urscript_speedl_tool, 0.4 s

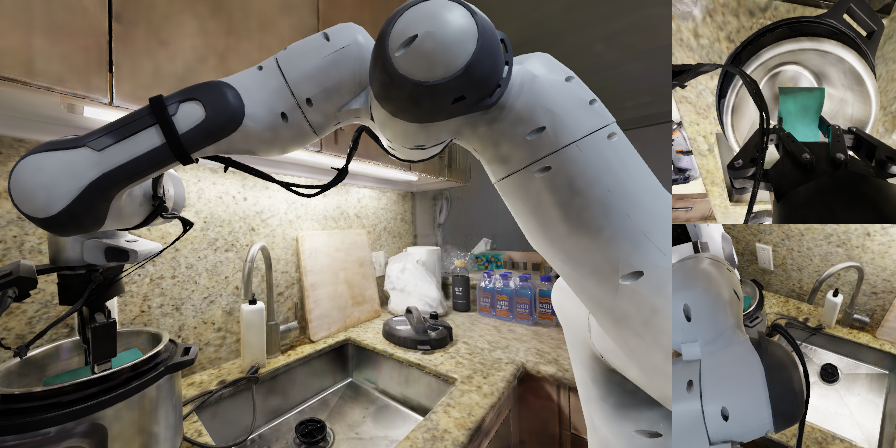R -371 210 419, -2 100 7, -75 -6 65, 59. Camera 541, 0 -1 100, 100 3 0

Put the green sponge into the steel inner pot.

speedl(in_tool([0.001, -0.002, 0.084, 0.02, 0.00, 0.00]), a=5)
rq_move(198)
